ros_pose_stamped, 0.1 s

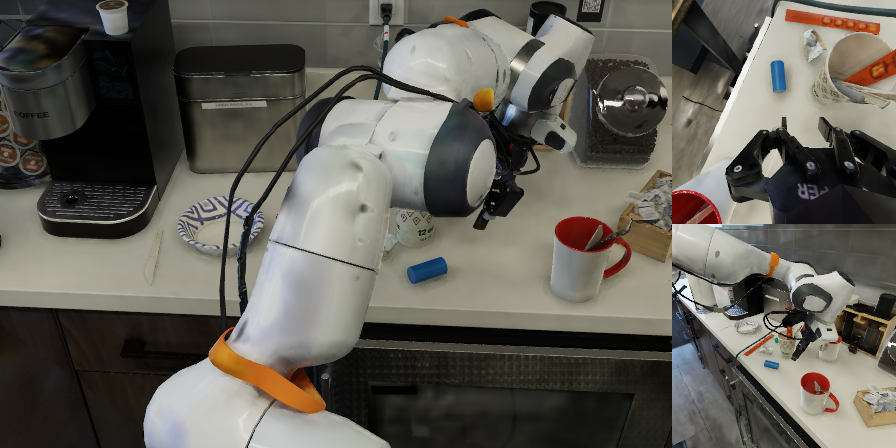R 628 -222 78, -16 35 -92, 90 43 0, 54. Camera -465 -130 901, 78 10 -62, 11 -99 -2
pose: {position: {x: 0.6275, y: -0.2224, z: 0.0776}, orientation: {x: -0.522, y: -0.830, z: -0.107, w: 0.166}}
gripper: {position: 0.0540}

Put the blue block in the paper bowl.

pose: {position: {x: 0.6075, y: -0.2215, z: 0.0788}, orientation: {x: -0.516, y: -0.840, z: -0.102, w: 0.133}}
gripper: {position: 0.0537}
